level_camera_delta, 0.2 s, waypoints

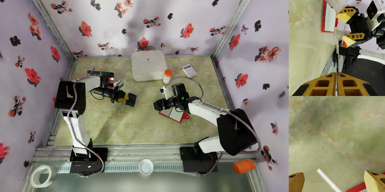R 88 769 396, -66 69 31, 71 42 56, 71. L -105 733 408, 94 27 -20, 28 -96 0, 1. Camera 851, 0 86 50, 100 0 0

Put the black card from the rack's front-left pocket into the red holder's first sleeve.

R476493492531462504509 L541501497504497498499
